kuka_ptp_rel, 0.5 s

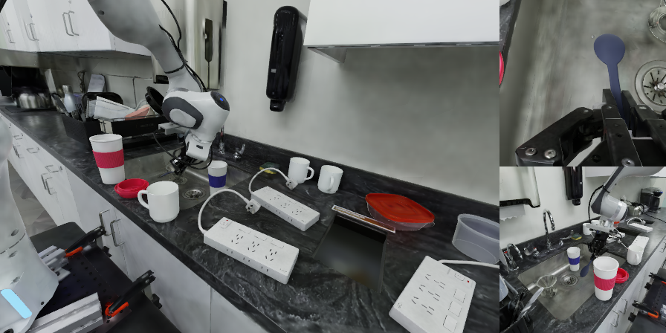R joints 13 12 -13 -136 56 132 41, 479 110 181, -1 57 -82, 100 6 3, 10. Camera 25 -495 513, 78 50 -38, 56 -82 8

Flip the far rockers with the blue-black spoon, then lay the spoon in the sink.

PTP_REL {A1 -0.32, A2 9.07, A3 3.35, A4 3.87, A5 9.02, A6 1.48, A7 -4.89}
GRIP(0.3)
